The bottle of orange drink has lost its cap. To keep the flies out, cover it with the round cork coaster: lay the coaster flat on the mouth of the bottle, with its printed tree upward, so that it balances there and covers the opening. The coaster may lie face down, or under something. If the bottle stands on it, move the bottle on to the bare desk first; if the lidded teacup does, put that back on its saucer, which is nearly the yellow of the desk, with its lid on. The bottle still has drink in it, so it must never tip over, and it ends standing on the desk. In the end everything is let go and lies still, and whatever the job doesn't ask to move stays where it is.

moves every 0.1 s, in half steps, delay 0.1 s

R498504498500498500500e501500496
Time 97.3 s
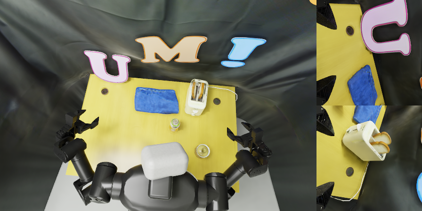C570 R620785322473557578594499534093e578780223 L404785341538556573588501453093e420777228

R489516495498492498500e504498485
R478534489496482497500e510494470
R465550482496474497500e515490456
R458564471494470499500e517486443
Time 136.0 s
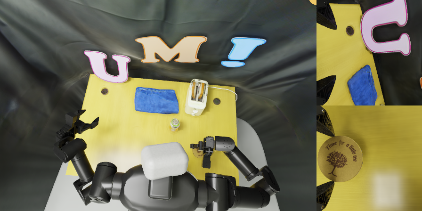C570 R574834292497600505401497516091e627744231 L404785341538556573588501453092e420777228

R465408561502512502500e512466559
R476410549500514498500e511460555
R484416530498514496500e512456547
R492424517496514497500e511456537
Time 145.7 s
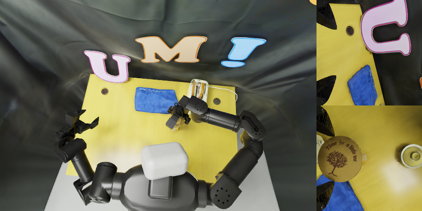C570 R536794331500600500418500558091e608712288 L404785341538556573588501453092e420777228

R500512498
R500508498
R500508498
R498510500
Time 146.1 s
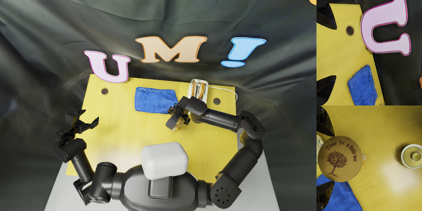C570 R536796331500600500418500558091e608712288 L404785341538556573588501453092e420777228

R498510500
R500506500500500500514
hold
hold
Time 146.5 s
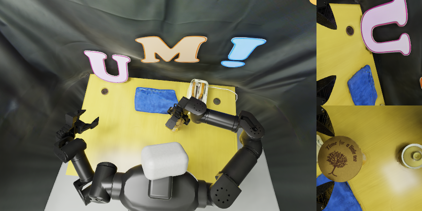C570 R535797331500600500418500558092e608713288 L404785341538556573588501453092e420777228

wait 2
R500502500
R500504500
R500506502
R502508502
R502508504
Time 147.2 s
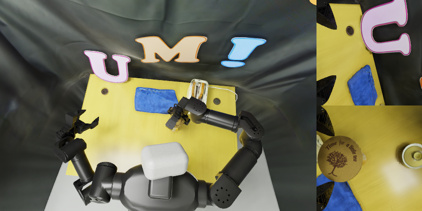C570 R536798332500600500418500558092e608713288 L404785341538556573588501453092e420777228

R502508504
R502506504
R500504502
hold
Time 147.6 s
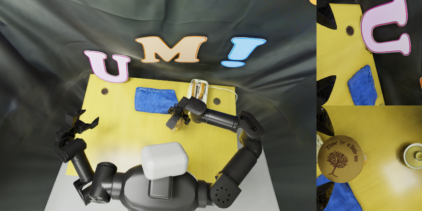C570 R536799332500600500418500558092e608714288 L404785341538556573588501453092e420777228

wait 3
R502500504
R505500507
R510500515
R512500519
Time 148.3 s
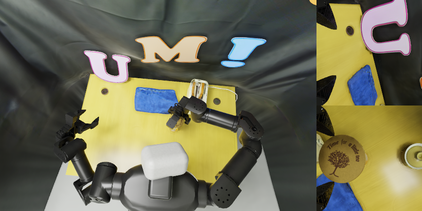C570 R537800333500600500418500557092e608714289 L404785341538556573588501453092e420777228

R512490519
R510478515
R508474513
R507470511
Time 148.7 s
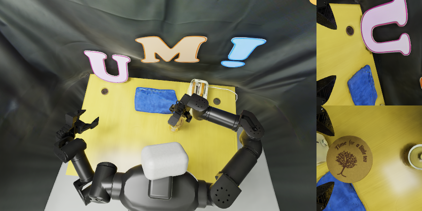C570 R539798336500600499418500557092e608713288 L404785341538556573588501453092e420777228

R505468509
R505466509
R505468507
R505468507
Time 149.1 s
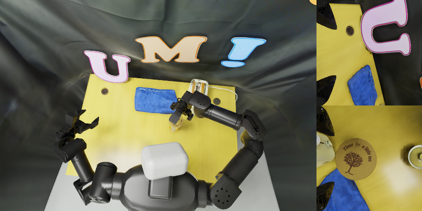C570 R540792337500600499418500557092e608710288 L404785341538556573588501453092e420777228

R503468508
R503476508
R503476506
R505472505
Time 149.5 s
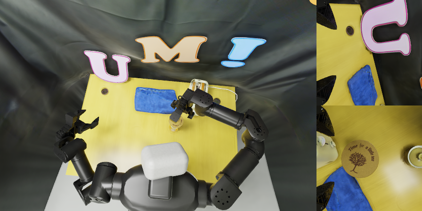C570 R540787338500600499418500557092e609708288 L404785341538556573588501453092e420777228

R503466508
R503476506
R502490504
hold
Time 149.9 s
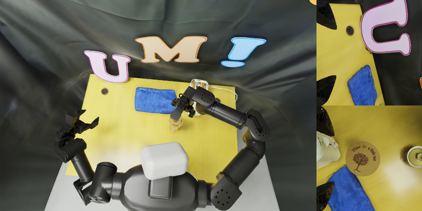C570 R541783339500600500418500557092e609707288 L404785341538556573588501453092e420777228

hold
hold
hold
hold
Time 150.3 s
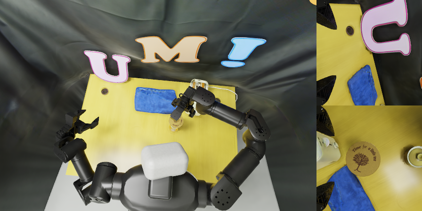C570 R541783339500600500418500558092e609707288 L404785341538556573588501453092e420777228

hold
hold
hold
hold
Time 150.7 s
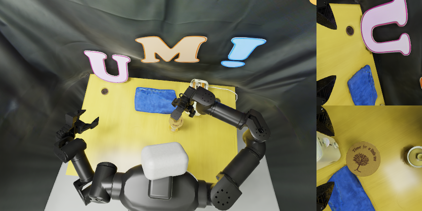C570 R541783339500600500418500558092e609707288 L404785341538556573588501453092e420777228

hold
hold
hold
hold
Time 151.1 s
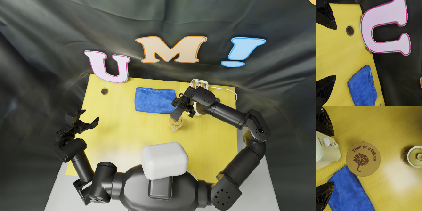C570 R541783339500600500418500558092e609707288 L404785341538556573588501453092e420777228

done
